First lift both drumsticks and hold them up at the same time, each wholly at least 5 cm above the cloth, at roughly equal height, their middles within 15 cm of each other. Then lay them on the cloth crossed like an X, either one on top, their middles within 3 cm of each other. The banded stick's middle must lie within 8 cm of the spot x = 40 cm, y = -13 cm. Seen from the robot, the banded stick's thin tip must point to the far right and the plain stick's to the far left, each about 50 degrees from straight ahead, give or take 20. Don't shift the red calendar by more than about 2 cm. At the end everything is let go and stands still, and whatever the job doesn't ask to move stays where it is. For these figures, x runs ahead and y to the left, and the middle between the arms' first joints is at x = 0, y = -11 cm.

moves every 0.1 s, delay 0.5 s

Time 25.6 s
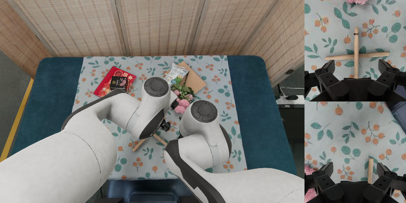C567 R533687289500600500435500424085e558549203 L502684306500600500571500430085e449555224

L501501502
L501500502
L501501502
hold
hold
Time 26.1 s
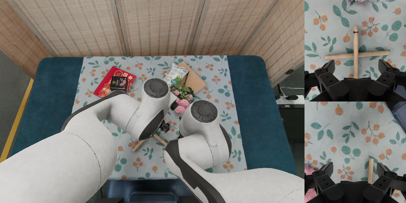C567 R533687289500600500435500424085e558549203 L502685306499600500571500430085e449555224

hold
hold
hold
hold
hold
hold
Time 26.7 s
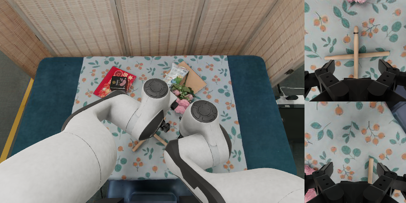C567 R533687289500600500435500424085e558549203 L502685306500600500571500430085e449555224

hold
hold
hold
hold
hold
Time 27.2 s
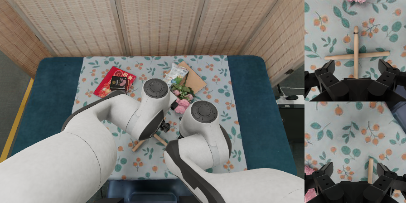C567 R533687289500600500435500424085e558549203 L502685306500600500571500430085e449555224

done
